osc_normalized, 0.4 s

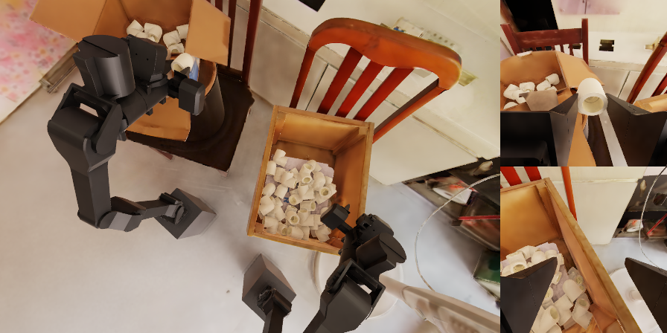R 350 -226 288, 76 2 -65, 2 -100 -1, 85. L 297 312 486, 84 26 -48, 27 -96 -5, 29. Camera 150 -7 911, 18 15 -97, 65 -76 0

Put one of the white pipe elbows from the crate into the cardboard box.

[0.000, 0.000, 0.000, 0.000, 0.000, 0.000, -0.99, -0.133, 0.178, 0.103, -0.031, -0.111, 0.198, 1.00]
